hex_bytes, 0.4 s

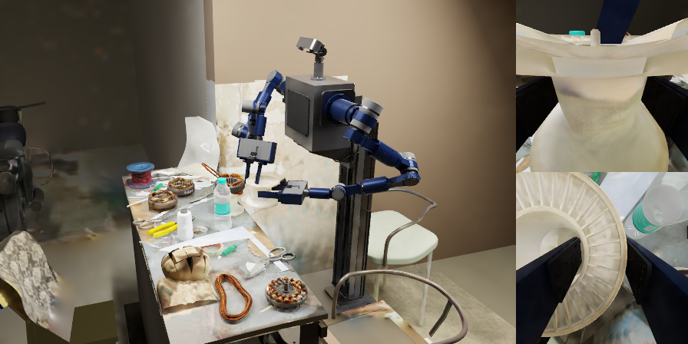R -26 693 1786, -16 93 -34, -91 0 42, 39. L 22 725 1763, -97 5 25, 25 0 97, 74. Camera 897, 0 34 94, 100 0 0

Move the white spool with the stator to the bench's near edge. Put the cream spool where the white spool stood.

8007FD7F28028067FC4068008008008008008009D1
